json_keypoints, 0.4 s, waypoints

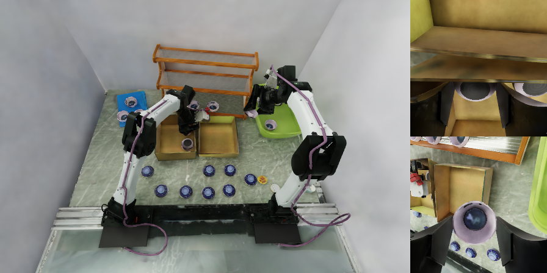R 415 -231 208, 49 43 -76, 9 -89 -45, 64. L 432 75 33, 3 -30 -95, -100 -6 -2, 64. Camera -129 6 854, 53 -3 -85, -2 -100 2
{"right": {"points": [356.3, -283.1, 299.5, 410.8, -193.7, 227.2, 418.3, -268.4, 189.4]}, "left": {"points": [427.5, 111.5, 147.5, 389.5, 72.4, 32.5, 473.7, 77.5, 34.0]}}

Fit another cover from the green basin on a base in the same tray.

{"right": {"points": [356.3, -283.1, 299.4, 411.4, -199.9, 224.1, 417.6, -262.3, 192.5]}, "left": {"points": [429.2, 109.5, 141.0, 397.9, 68.9, 27.1, 467.2, 74.3, 27.3]}}
